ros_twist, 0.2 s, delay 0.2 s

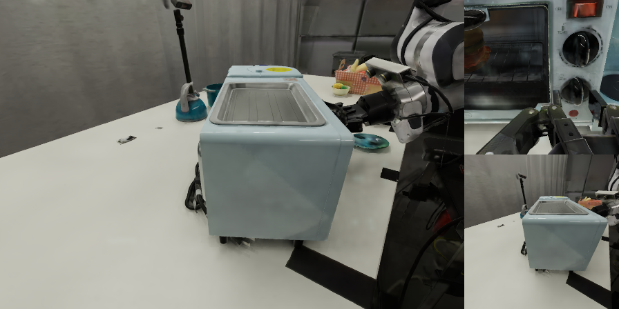R 465 -82 97, 88 38 -27, 39 -92 -2, 35. Camera 403 455 317, 40 -76 -51, -89 -45 -3

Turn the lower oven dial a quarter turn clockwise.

twist: {linear: {x: 0.000, y: 0.000, z: 0.000}, angular: {x: -0.02, y: 0.00, z: 0.00}}
gripper: {position: 0.035}
